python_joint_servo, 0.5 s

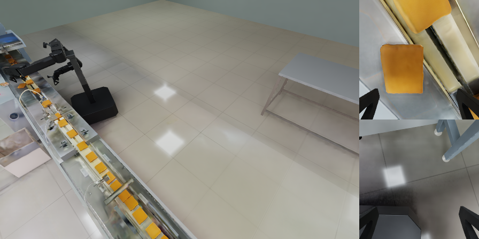R joints 22 9 0 -101 -2 1 46, 382 -257 -192, 54 -6 -84, 6 -99 11, 99. L joints 87 -19 -94 59 77 -67 -68, 629 78 113, -4 -12 -99, -95 30 0, 93. Torso joints 120. Base. Camera -158 2569 1303, -34 -60 -72, -87 50 0
right.servo_j([0.383, 0.154, -0.005, -1.763, -0.036, 0.011, 0.808])
right.gripper.move(0.099)
left.servo_j([1.517, -0.331, -1.647, 1.029, 1.335, -1.162, -1.181])
left.gripper.move(0.093)
torso.move(0.120)
base.move(0.000, 0.000, 0.000)

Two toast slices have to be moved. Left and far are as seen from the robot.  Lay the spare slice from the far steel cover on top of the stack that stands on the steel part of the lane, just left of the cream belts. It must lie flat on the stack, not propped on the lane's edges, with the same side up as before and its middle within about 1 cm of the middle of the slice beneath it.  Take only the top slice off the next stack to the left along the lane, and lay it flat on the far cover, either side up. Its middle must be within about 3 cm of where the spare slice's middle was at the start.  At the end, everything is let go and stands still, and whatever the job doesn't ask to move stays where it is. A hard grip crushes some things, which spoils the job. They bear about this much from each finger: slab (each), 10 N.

left.servo_j([1.490, -0.266, -1.639, 0.901, 1.252, -1.226, -1.131])
left.gripper.move(0.092)
